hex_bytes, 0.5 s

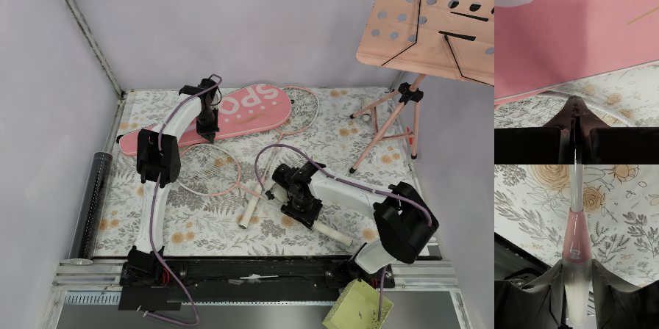R 172 901 320, 4 100 -3, 53 1 85, 26. L -154 916 655, 8 97 23, 100 -7 -2, 0. Camera 955, -2 86 51, 100 3 0

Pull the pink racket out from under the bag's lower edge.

7FF803809800800800FFF800800800800800800FFF
